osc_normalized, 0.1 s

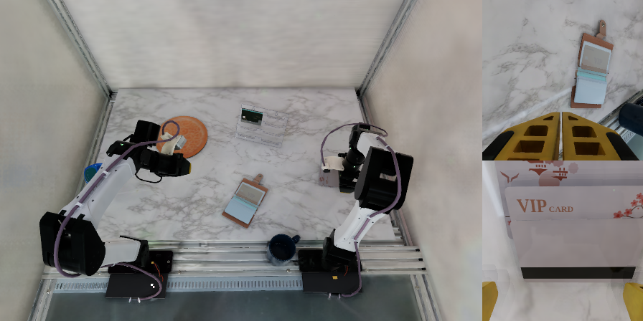R 295 -402 24, -3 -2 -100, 99 -15 -3, 89. L 253 152 163, 19 -61 -77, -26 -79 56, 0. Camera -173 -10 954, 51 -1 -86, -1 -100 1

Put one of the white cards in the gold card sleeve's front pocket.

[0.000, -0.004, -0.002, 0.001, -0.004, -0.004, -0.92, 0.000, 0.000, 0.000, 0.000, 0.000, 0.000, 1.00]
